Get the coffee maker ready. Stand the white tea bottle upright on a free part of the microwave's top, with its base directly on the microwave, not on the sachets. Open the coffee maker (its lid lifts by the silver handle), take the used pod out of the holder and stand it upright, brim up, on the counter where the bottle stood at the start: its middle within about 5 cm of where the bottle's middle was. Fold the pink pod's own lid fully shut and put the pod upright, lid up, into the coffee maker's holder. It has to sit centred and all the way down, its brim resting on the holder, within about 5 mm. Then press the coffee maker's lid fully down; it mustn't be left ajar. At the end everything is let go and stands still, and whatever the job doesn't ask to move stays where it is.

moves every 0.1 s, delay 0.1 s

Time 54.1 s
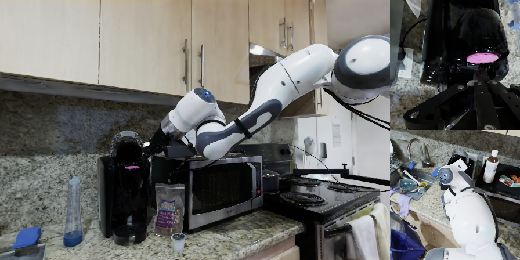C497 R446516436436555553436500423000e591463362

R498498503
R498500503
R498501503
R498502502
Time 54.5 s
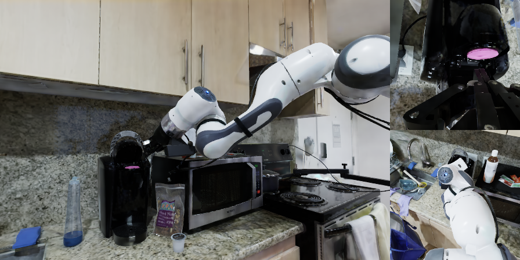C497 R446515436436555554436500423000e591463362

R498502501
R497502501
R497502500
R497502500
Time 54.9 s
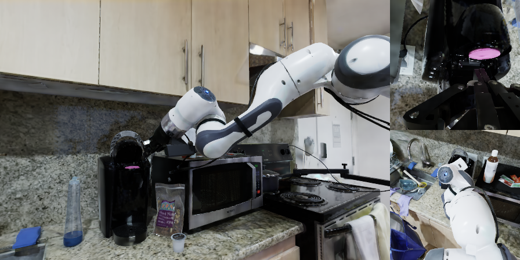C497 R446515437436555554436500423000e591463362

R498501499
R498501499
R499500498
hold
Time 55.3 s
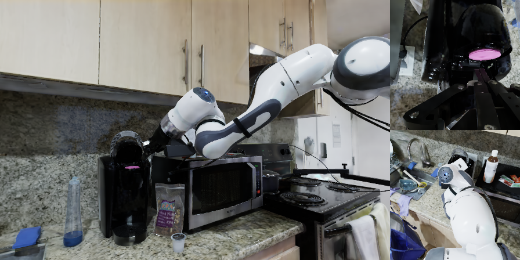C497 R446515437436555554436500423000e590464362

hold
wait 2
R504489495
R507478491
R516471476500500500540
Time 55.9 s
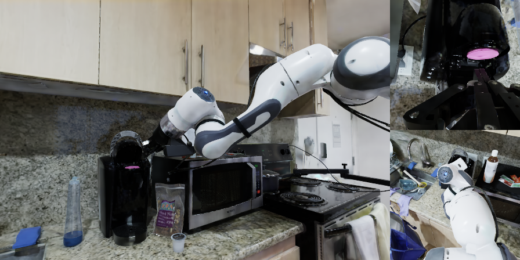C497 R445514436436555554436500423000e591463361

R526468463500500500540
R535473452500500499540
R542479446499501498540
R543486451498502497540
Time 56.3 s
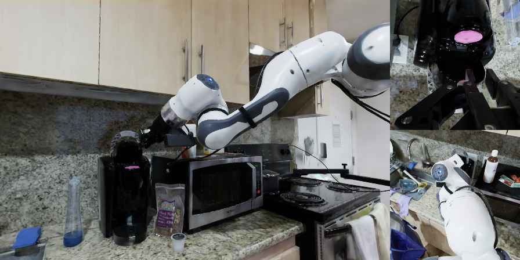C497 R446505430433552553437500422020e594460358

R541491458498503497540
R533497473498503498540
R525502484498502498540
R519505492497502499534
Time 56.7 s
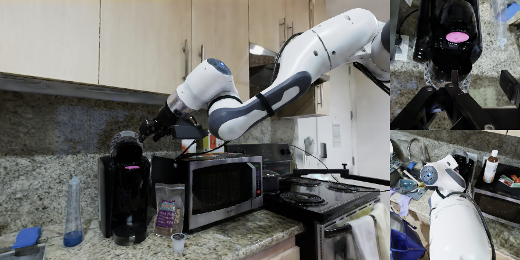C497 R453500417434553554437501422054e602453348

R514506496497502499525
R513505498497502499516
R512503498498502499508
R511501499
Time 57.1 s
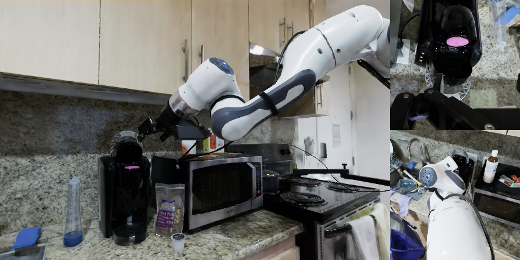C497 R455501416435554554436500423088e604452346

R509499499
R505499499
R502499500
hold
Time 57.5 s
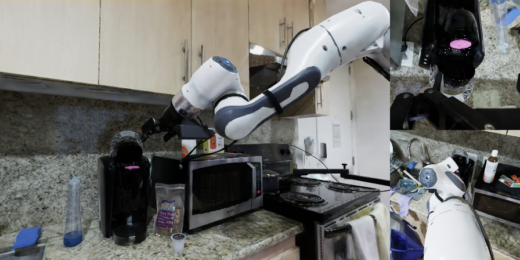C497 R458501416436555554435500424088e605452345

R498501500
R497501500
R497501500
R497500500
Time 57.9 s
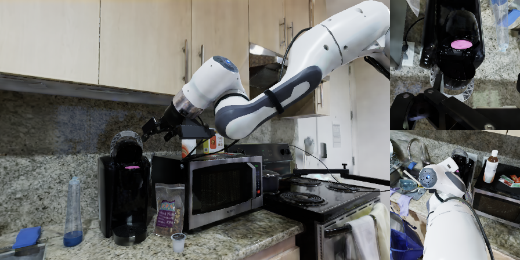C497 R459501415436555554435500424088e606452344

R497500500
R497500500
R497500500
R497500501
R497500501
R498500501
R490493514501500503460
R483486527503500505460
R473478544506499508460
R465472555508499510460
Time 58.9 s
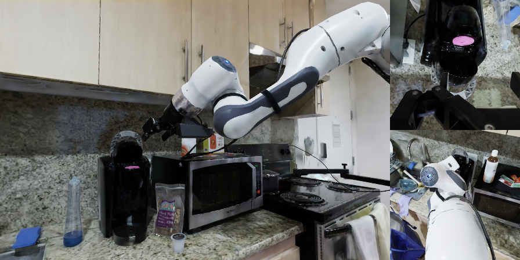C497 R457499419436553555435501424071e604453346

R458470561508498512460
R454469562508498512460
R452471560508497512460
R452473559508497512461
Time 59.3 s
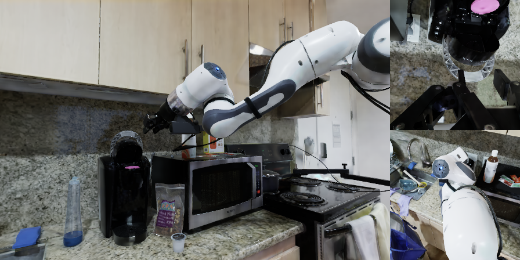C497 R449491436433544560434501425035e596458356

R453480554507497510470
R455487551506497508479
R458493546505497507488
R460497543503497506500
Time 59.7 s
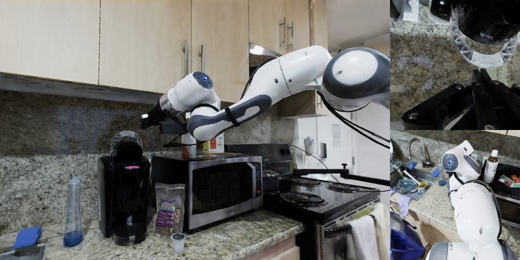C497 R439487452430536562434501425002e586469366

R466498537502498505500
R472497533501499504500
R482495524501500504500
R489493517501500504500
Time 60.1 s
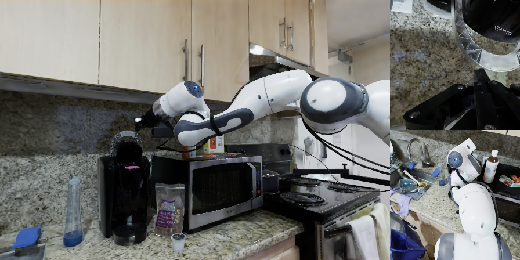C497 R430488460428534561436502423000e578482374

R495497511500500503500
R498501507
R500504505
R501507504
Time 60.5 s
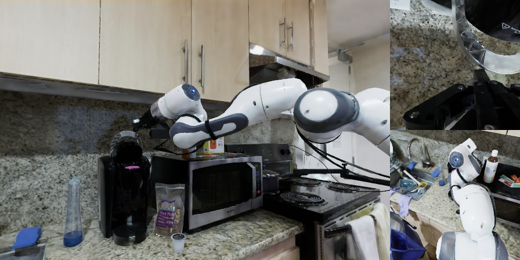C497 R428488462427532561436501423000e575487375

R501511504
R501515503
R501515503
R501515503
R502515503
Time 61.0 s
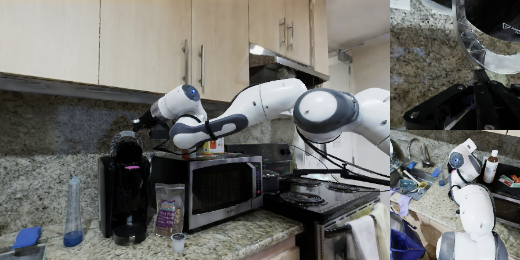C497 R428488463427531561436501423000e575487375

R502515503
R501513502
R501503500
R501495499
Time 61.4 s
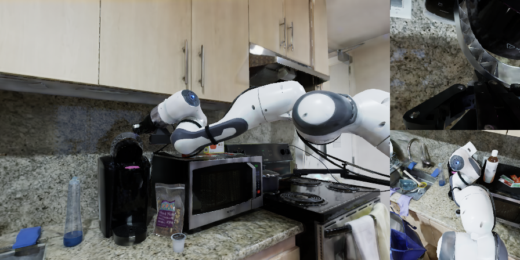C497 R428494464428533561436501424000e574488376

R501495498
R501495499
R502495499
R502496500
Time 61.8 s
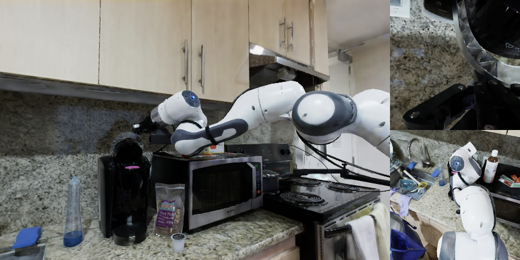C497 R428493463427532561436500423000e574488376

R503496500
R503496501
R503497501
R502497500
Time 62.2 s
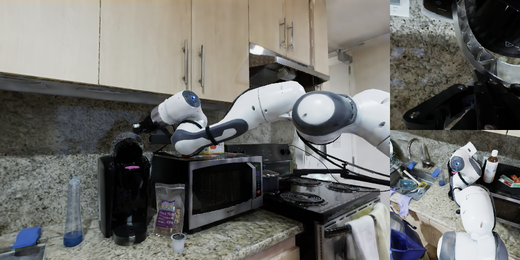C497 R428493463427531561436500423000e575488376

R501498499
hold
hold
hold
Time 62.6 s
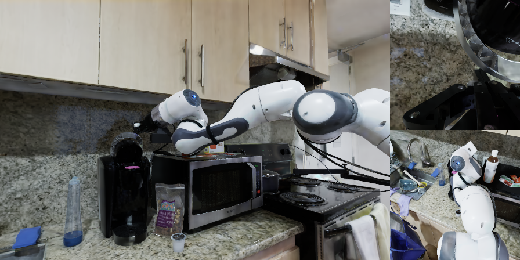C497 R428492463427531561436500423000e575487376

hold
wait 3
R504502495
R507504489499500499500
R512506483498500498500
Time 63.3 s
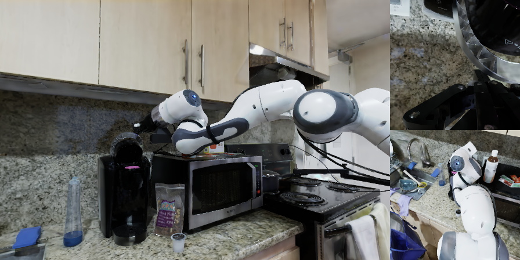C497 R428493463427531561436500423000e576486376

R516507478498500497500
R518512472496500495500
R520517468494500494500
R521522465493500492500
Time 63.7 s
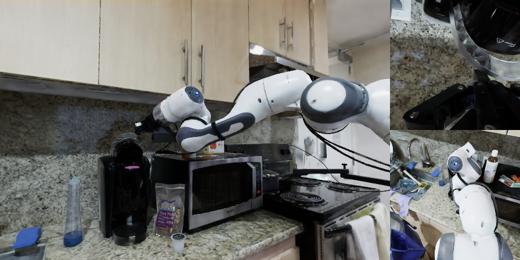C497 R432493458428534560436500423000e579479373

R522526464492501492500
R522530465491501491500
R522533465491501491500
R521535468490501491500
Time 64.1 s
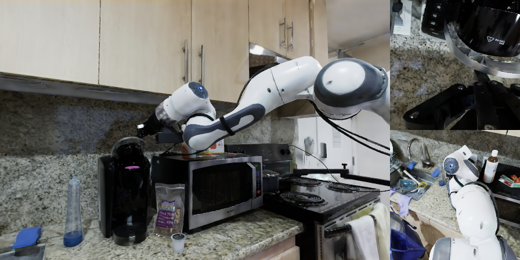C497 R436496450429540558437501423000e584472368

R521536471491502491500
R520534476492502492500
R518533480493502493500
R515528485494502495500
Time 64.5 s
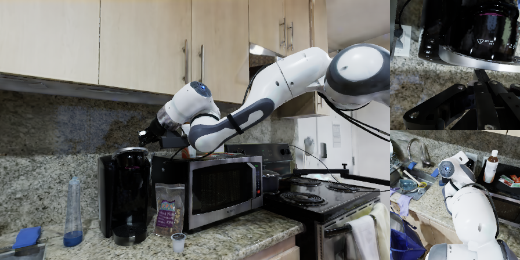C497 R441506441433550555437501422000e588466364

R512524490495502497500
R510519494496502498500
R507515496497502500500
R505509499
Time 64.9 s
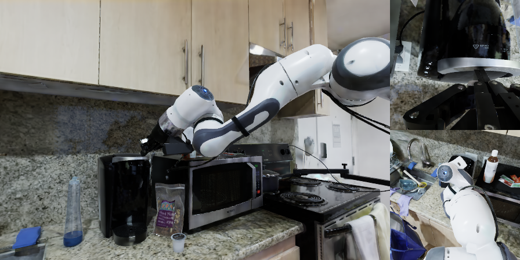C497 R444513437435554554437501422000e590464362

R503505501
R502505502
R500504503
R500504503
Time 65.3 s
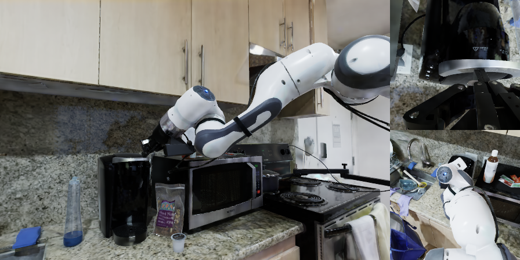C497 R445514436436555554436500423000e591463362

R499504503
R499504502
R499504502
R499504502
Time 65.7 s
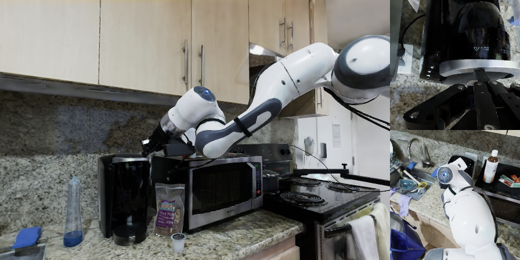C497 R445514436435554554436500423000e590463361

R499504501
R499504501
R499504501
R499504501
R502493497
R505482492
R514475477500500499540
R522467462500500499540
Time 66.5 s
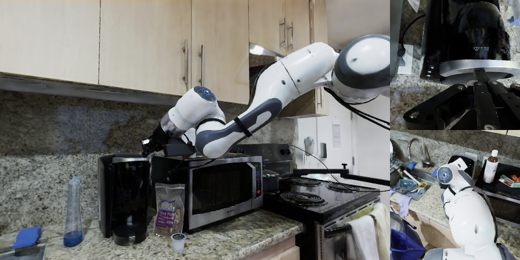C497 R446514436435554554436499423000e591463361

R529463451501500499540
R533463444500500499540
R532469450500501499540
R529475457500502499540
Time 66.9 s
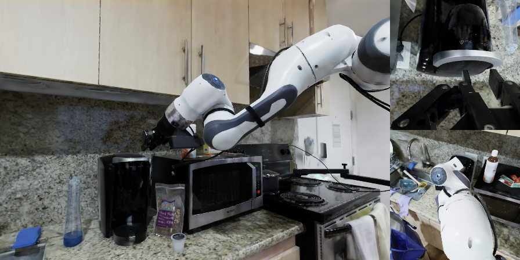C497 R452506424434554553437499422033e598457353

R521483471500502499540
R513488482500502499540
R506490490499501499534
R501490494499501500525
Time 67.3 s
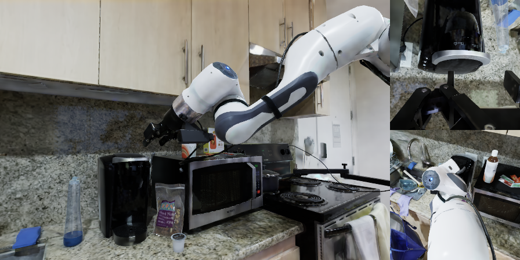C497 R458504417435554553436500423063e604452346

R499489495500501500516
R498488496501500500508
R498488496
R498490498
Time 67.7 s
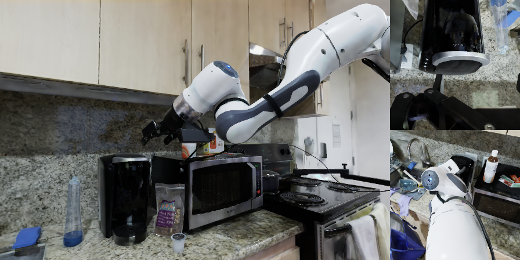C497 R458503416435555553436499423088e605452345

R499493500
R498497502
R498499503
R498501503
